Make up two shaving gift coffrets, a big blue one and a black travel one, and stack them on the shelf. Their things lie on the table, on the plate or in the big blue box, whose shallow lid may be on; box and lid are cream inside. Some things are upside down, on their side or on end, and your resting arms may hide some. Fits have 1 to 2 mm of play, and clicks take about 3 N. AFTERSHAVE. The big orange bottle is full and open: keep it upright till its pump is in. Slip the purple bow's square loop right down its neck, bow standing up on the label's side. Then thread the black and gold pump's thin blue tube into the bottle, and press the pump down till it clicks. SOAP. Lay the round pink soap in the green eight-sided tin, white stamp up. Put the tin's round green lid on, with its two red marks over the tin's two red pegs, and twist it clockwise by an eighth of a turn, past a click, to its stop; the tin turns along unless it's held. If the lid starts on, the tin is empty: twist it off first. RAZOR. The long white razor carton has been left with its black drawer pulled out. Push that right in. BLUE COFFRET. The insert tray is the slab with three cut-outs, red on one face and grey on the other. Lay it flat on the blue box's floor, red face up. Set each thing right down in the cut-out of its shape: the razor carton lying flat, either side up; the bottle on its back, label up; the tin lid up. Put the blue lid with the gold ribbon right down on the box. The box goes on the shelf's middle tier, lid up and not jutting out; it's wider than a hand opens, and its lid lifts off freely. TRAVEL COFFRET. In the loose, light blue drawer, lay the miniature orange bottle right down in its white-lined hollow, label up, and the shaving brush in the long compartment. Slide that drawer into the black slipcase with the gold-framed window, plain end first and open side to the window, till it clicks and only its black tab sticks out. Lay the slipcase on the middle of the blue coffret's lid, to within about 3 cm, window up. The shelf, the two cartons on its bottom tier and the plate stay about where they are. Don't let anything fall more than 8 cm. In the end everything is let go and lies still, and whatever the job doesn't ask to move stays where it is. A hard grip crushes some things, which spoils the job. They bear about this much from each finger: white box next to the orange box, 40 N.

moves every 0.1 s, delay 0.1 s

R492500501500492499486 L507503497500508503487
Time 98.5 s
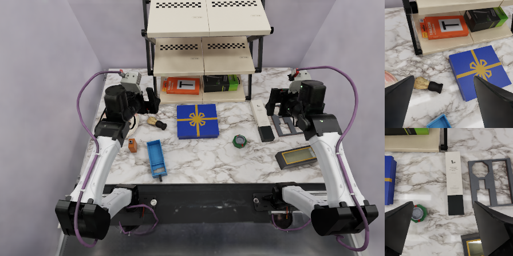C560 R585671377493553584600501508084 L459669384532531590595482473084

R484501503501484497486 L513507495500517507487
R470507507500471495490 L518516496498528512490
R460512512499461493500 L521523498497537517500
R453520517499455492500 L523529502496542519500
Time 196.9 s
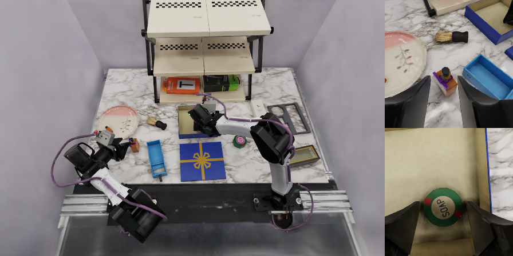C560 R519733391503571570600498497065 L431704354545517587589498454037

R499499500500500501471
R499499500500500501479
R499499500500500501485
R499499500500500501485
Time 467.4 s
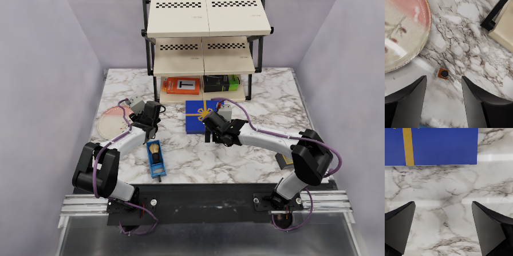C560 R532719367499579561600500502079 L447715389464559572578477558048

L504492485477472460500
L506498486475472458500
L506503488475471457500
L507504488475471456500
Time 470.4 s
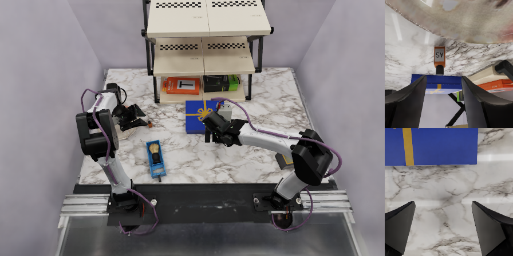C560 R532719367499579561600500502079 L443724390532594512469498595048

L509530495498501500500
L507521496
L506515497
L505511496
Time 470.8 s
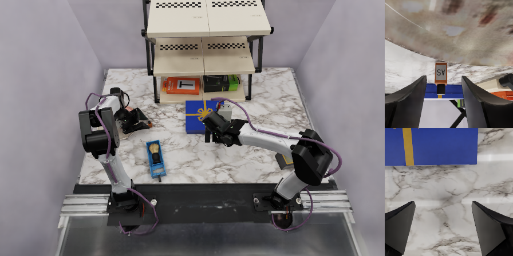C560 R532719367499579561600500502079 L444731389532594511469500595048

L504509496
L504507496
L504506496
L504506496
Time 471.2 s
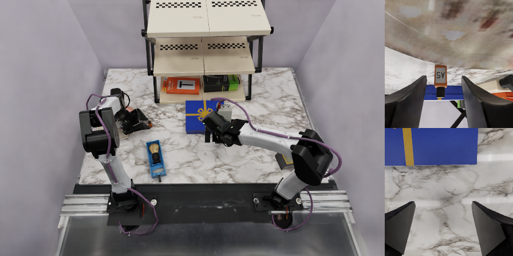C560 R532719367499579561600500502079 L444732390532594511469499595048

L504507496
L504506496
L502503498
L501501499
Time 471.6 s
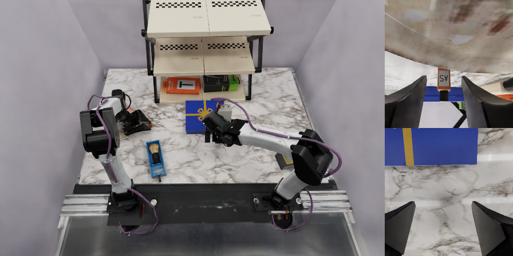C560 R532719367499579561600500502079 L446734389533594511470500595048

hold
hold
hold
hold
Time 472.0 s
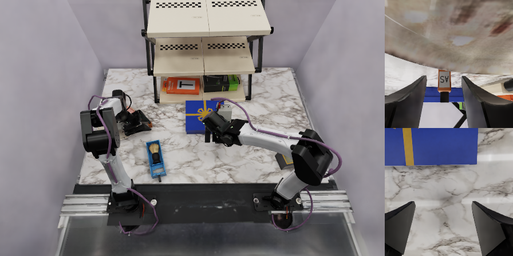C560 R532719367499579561600500502079 L446734389533594511470499595048

L499500500499501500460
L499500500499501500460
L501496496499503500470
L503493492499505499490
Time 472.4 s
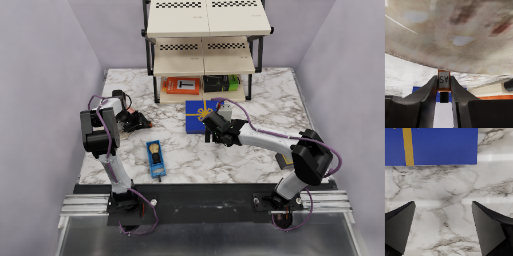C560 R532719367499579561600500502079 L446734389533594511470500595017

L504481488504516499490
L505469486510527498490
L506457483517538497490
L506445485525544496490
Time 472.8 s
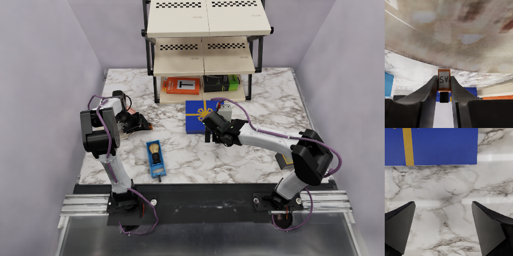C560 R532719367499579561600500502079 L447733385534594506483499599017

L508442483530548495490
L508444480532550495490
L509451475533550496490
L511456472533551496490
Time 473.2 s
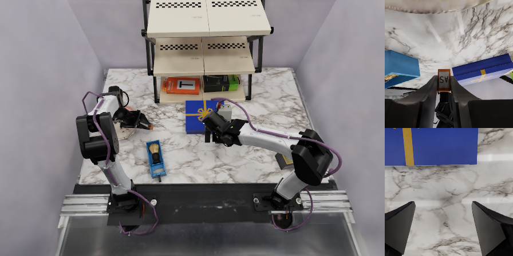C560 R532719367499579561600500502079 L449721379541591511525478594017

L512461470535550497490
L513467465535550497490
L515474461534549497490
L515478460535548497490
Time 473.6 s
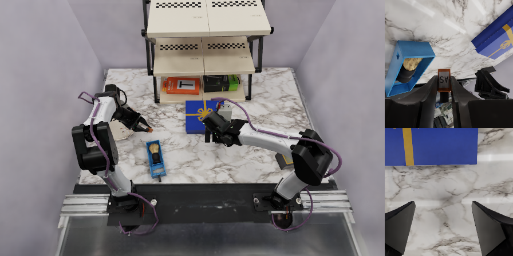C560 R532719367499579561600500502079 L452711371548586516561454565017

L517482461536548497490
L518485461537548498490
L517488464538546498490
L517491466538544498490
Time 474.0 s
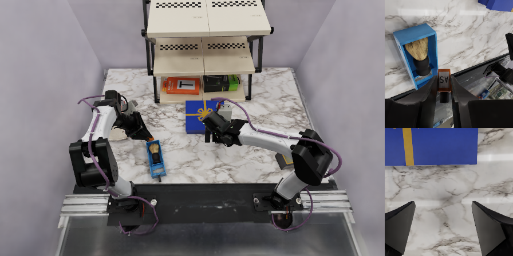C560 R532719367499579561600500502079 L456708359556581518579442518017

L517495468539543497490
L517497469541543497490
L517500472543544498490
L517501475545543498490
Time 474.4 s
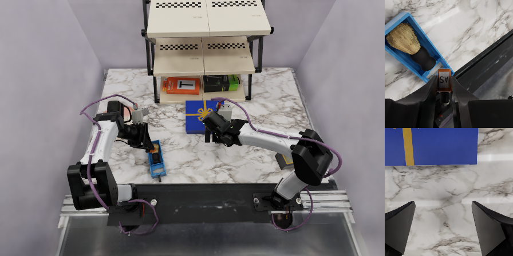C560 R532719367499579561600500502079 L460709347563575519577444469017

L517504478547543498490
L516507480547542497490
L515510483546540497490
L515511486546539497490
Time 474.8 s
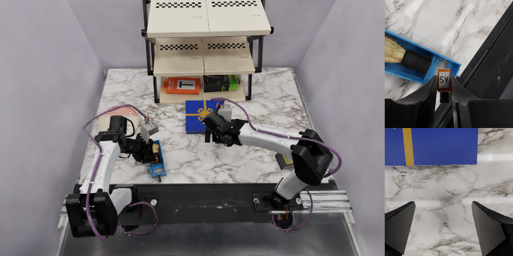C560 R532719367499579561600500502079 L464712337569569520556466425017

L513512492539531497490
L511512496533524497490
L508511502522516496490
L507510504515510496490
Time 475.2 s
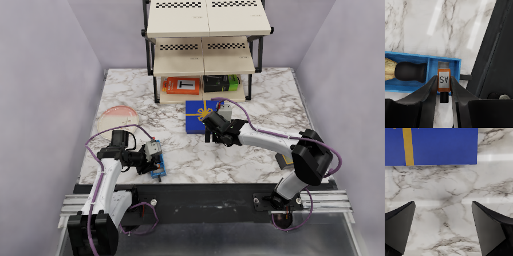C560 R532719367499579561600500502079 L465719331574564522533493406017

L507507505509506495490
L507506504506504495490
L506502504505503495490
L506499504505503495490
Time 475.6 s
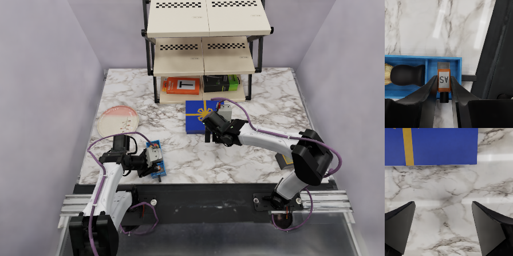C560 R532719367499579561600500502079 L466723331575563522529499404017

L506496504504503495490
L506495503504503495490
L506495503503503495490
L506495503503503495490
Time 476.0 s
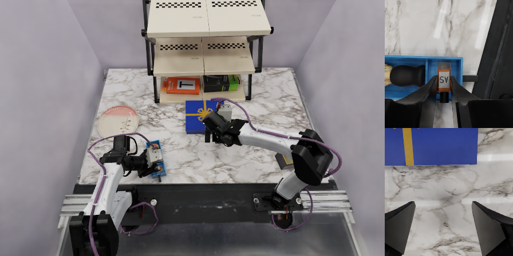C560 R532719367499579561600500502079 L466724331575563522528500404017

L506495503503502495490
L506495503503502495490
L504496502503501497490
L502497501
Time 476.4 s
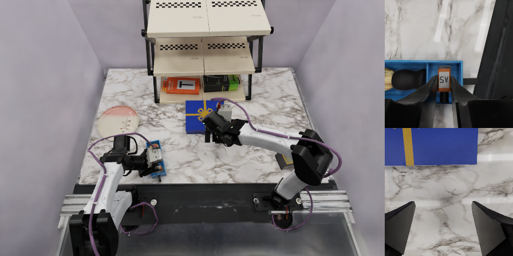C560 R532719367499579561600500502079 L467723331577560521526501404017

hold
hold
hold
hold
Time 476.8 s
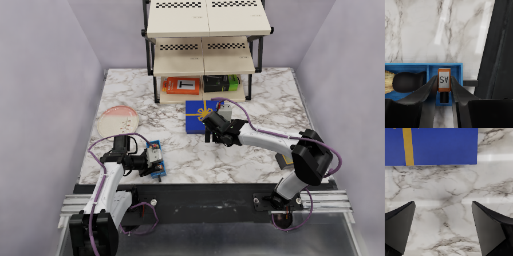C560 R532719367499579561600500502079 L468723331578558521526501403017

L500502500
L501504500500501501490
L501505500
L501506500
L501506500500501501490
L500506501
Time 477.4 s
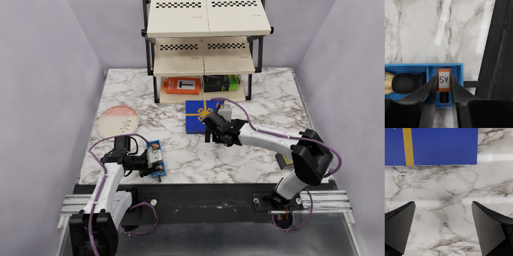C560 R532719367499579561600500502079 L468724331578558521525502403017

L499506501
L499507501
L499509500
L499509500
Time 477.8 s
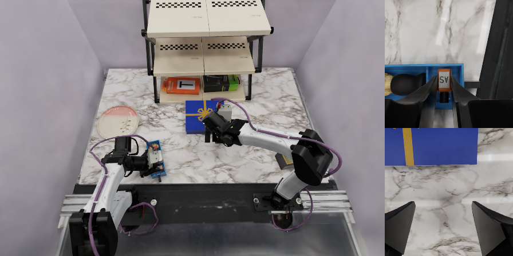C560 R532719367499579561600500501079 L468725332579558521524503403017

L499508501
L499508502
L499508501
L499508500
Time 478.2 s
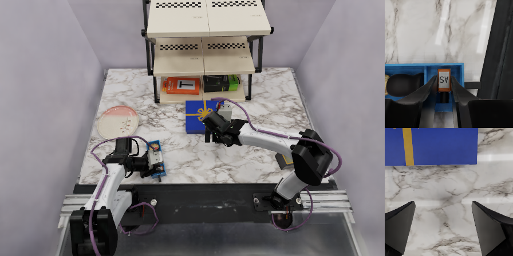C560 R532719367499579561600500502079 L468727331579558521524502403017

L499506500
L499505501499499501490
L500503502
L501502502
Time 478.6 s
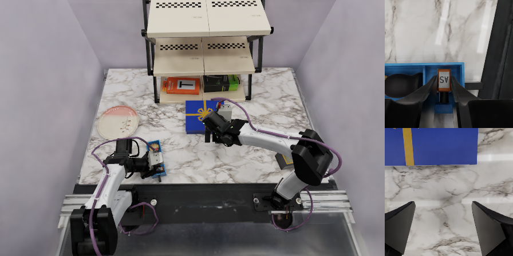C560 R532719367499579561600500502079 L468728332579558521524503403017

L502502501
L503502500
L502502501498498501490
L502502501498498501490
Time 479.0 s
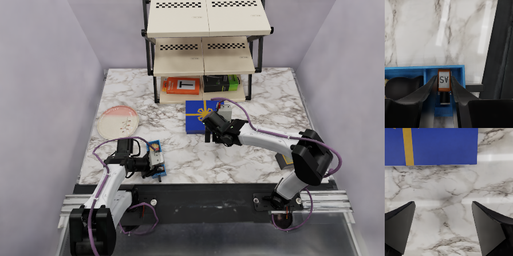C560 R532719367499579561600500502079 L469728332579558521523503403017

L501503501498498502490
L501503500
L500502501499498502490
L498502503499497502490
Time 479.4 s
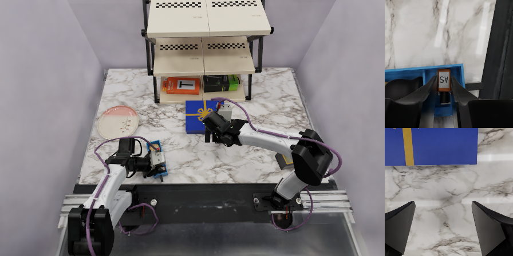C560 R532719367499579561600500502079 L471728332580557520522502403017

L497502503499497503490
L497502503498497503490
L497502503499498503490
L496503503499498503490
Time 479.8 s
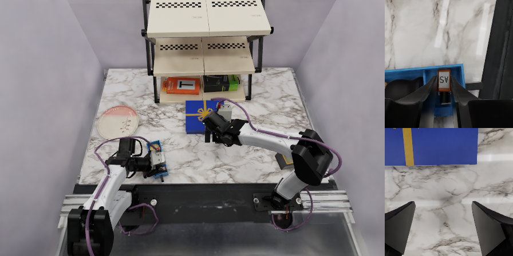C560 R532719367499579561600500501079 L471728332580557520523502403017

L496502503499498503490
L496501503500498503490
L496501503500498503490
L497501503500498503490
L498500502
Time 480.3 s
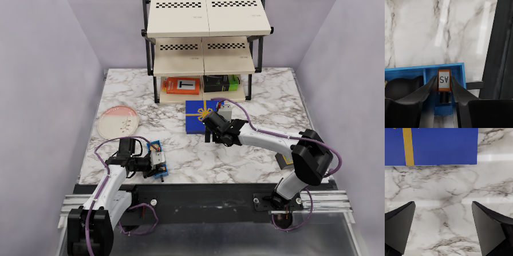C560 R532719367499579561600500501079 L470728332579558520524502403017

L499499502
L500498502
L501498502
L501497502
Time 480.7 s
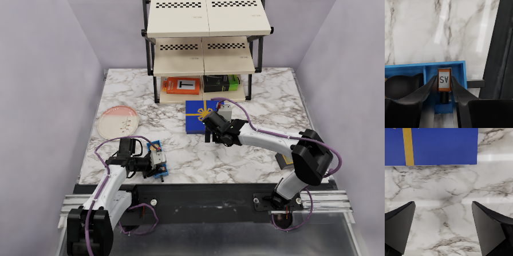C560 R532719367499579561600500502079 L470729332578559521525501403017

L501497502
L500497502
L500498502
hold
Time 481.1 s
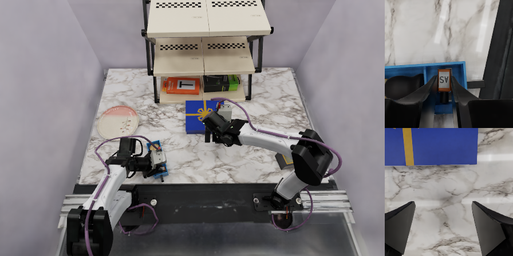C560 R532719367499579561600500502079 L470729332578559521525501403017

hold
hold
L500499501501500499514
L501499500501500499508
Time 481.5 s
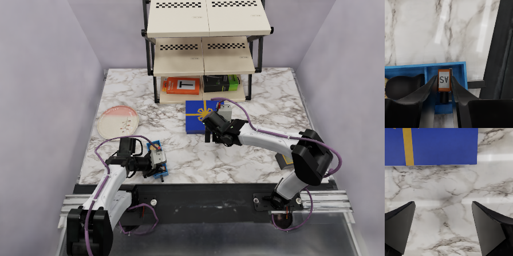C560 R532719367499579561600500502079 L470729332578559521525502403018

L501499500501501499506
hold
hold
hold
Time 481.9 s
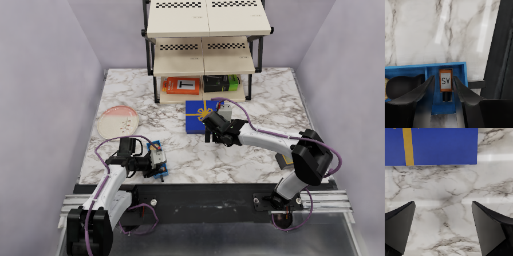C560 R532719367499579561600500501079 L470729332578559521525502403025

hold
L500499494498502499500
L499499488496503500500
L496492486495503500500
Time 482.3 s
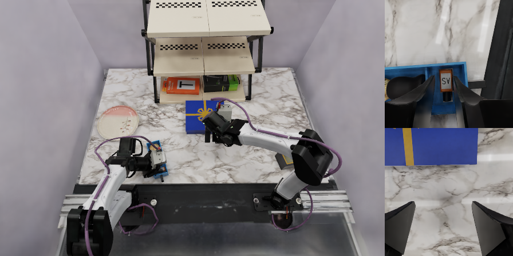C560 R532719367499579561600500501079 L470728332578559521524503403025

L494486484496502500500
L491480490497500499500
L489478494498499499500
L492483496
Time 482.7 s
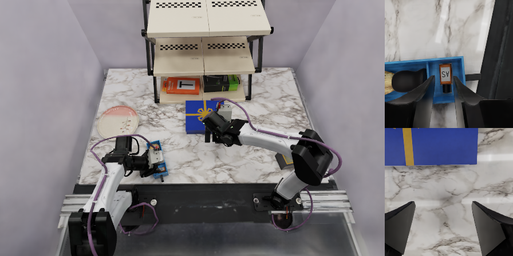C560 R532719367499579561600500501079 L467724332577560521524504403025

L496488496498500499500
L500498491495501499500
L501501490495500499500
L501501492495500498500
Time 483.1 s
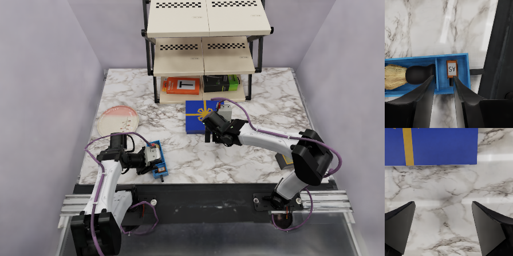C560 R532719367499579561600500501079 L465719333577559523524506403025

L501501493496500498500
L501501494496500499500
L502501494496500499500
L501501494496500499500
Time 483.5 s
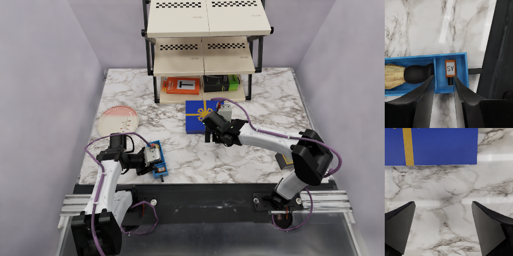C560 R532719367499579561600500501079 L465719332577559523525505403025

L501501496497500499500
L501500497
hold
hold
